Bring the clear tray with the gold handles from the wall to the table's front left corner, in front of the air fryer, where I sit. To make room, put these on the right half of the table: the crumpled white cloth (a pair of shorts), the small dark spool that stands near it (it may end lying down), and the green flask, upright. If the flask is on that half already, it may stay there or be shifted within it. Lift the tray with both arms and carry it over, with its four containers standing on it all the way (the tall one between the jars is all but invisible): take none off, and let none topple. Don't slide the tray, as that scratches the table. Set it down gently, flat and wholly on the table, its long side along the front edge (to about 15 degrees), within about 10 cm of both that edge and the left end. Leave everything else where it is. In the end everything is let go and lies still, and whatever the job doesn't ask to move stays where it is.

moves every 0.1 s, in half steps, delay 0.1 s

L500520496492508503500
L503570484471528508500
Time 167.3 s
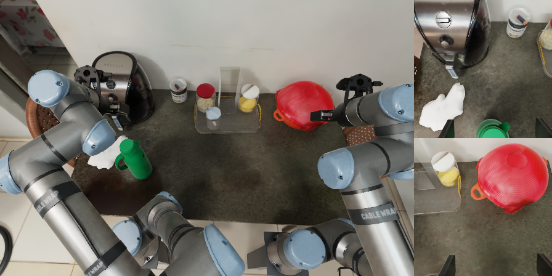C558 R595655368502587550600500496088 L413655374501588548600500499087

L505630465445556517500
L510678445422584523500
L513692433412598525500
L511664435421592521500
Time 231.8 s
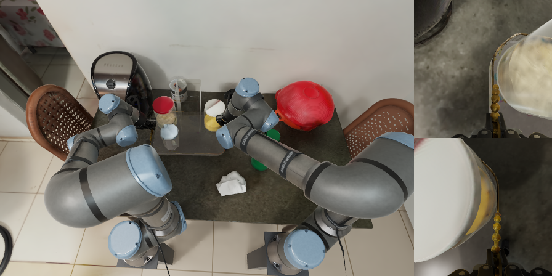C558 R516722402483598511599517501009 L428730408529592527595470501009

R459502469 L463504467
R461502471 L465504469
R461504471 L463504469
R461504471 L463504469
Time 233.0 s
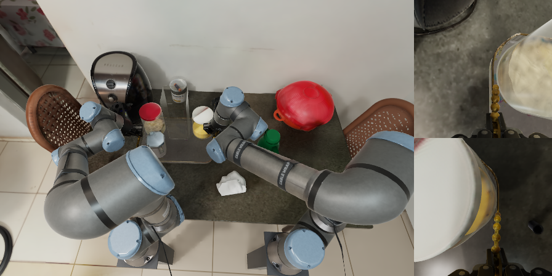C558 R502722392483598511599517500009 L414730398530592526595469500009

R459504471 L461504469
R459504471 L461504469
R458504473 L461504469
R460504473 L463506469
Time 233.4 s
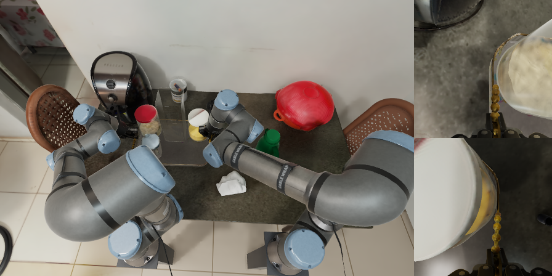C558 R497722388483598511599517500009 L409730395529592526595470499009

R460504473 L463506471
R460504473 L463506471
R460502473 L461504471
R458502473500502500491 L461504469
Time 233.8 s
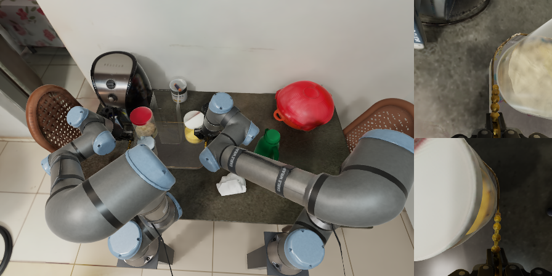C558 R493722385483598511599517500009 L404730392529592526595470499009

R458502473 L461504469
R458502473 L461504469
R460502475 L463504471
R460504475 L461506471
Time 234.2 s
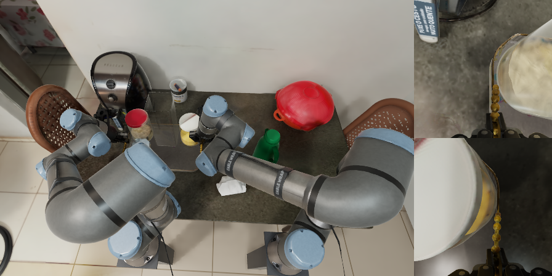C558 R487722381483598511599517499009 L399730388529592526595470499009

R460504475 L461506471500502498491
R458506475 L461506471
R458506475 L459504471
R458506475 L459504471
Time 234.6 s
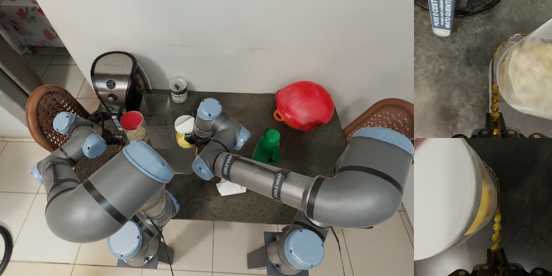C558 R483722378483598511598517499009 L395730386529592526595470499009

R458506475 L459504471
R458504475 L462502473
R458506475 L462504473
R458508475 L460506473
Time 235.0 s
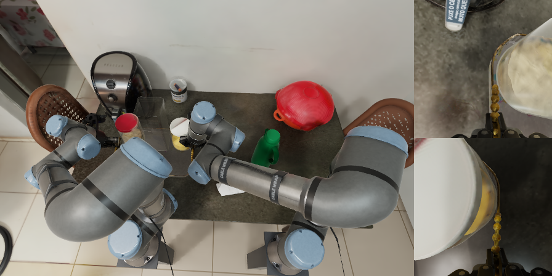C558 R478722375483598511599517499009 L390731383530592526595470498009

R458510475500502500491 L460508473
R458510475 L460508473
R456510476 L460510473
R456510478 L460510473
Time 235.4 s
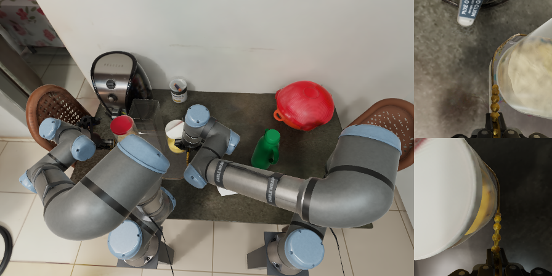C558 R473722372483598511598517498009 L385731380530592526595470498009

R458510477 L462510475
R458512477 L462512475
R458514477 L462514475498502498492
R458516477 L462516475
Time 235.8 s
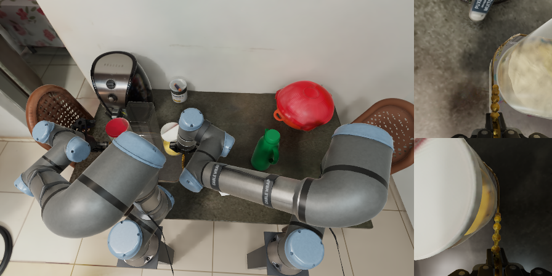C558 R468723369483598511598517498009 L380732377530592526595470498009

R458518477 L460516473
R458518477 L460516473
R458518477 L460518473
R460516479 L462516475
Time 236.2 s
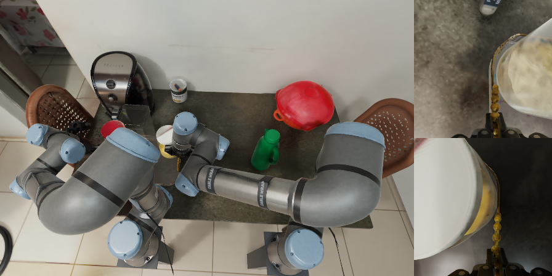C558 R463724366483598511598517498009 L375733375530592526595470497009

R460518479 L462518475
R460520481500502500491 L462520477
R458522479 L462520477
R458524479 L462522477
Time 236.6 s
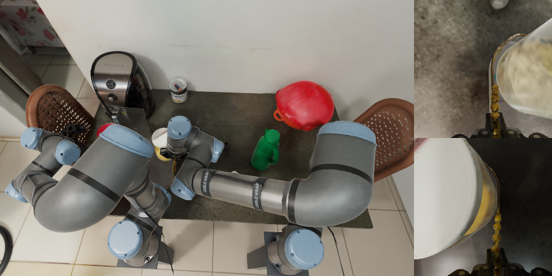C558 R458726363483598511598517498009 L371735372530592525595470497009

R458524479 L460522475
R458524479 L462522475
R460522481 L464522477
R460524481 L464524477
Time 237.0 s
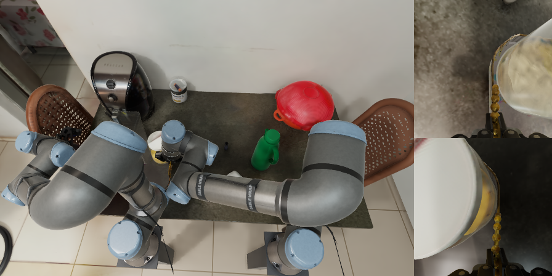C558 R453728360483598511598518497009 L365737369530592525595470497009

R462526481 L464526477
R460526481 L464526477
R460528481 L464528477498502498492
R460528481 L462528479
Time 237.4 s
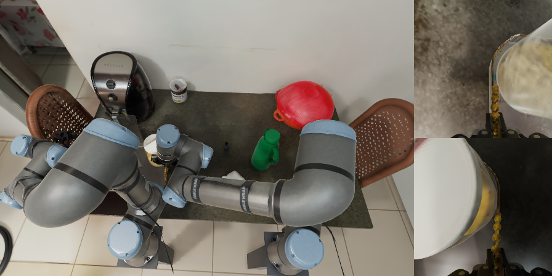C558 R449731358483598511598517497009 L361739367530592525595470497009

R460528481 L462528479
R462528483 L464526479
R464528483500502500491 L466526479
R467528485 L468526481
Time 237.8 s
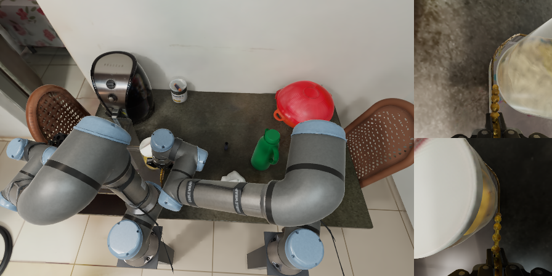C558 R444733356483598511598518497009 L357742365530592525595470496009

R469528485 L470526480
R471528486 L472526482
R473526488 L475524484
R475524490 L477522484
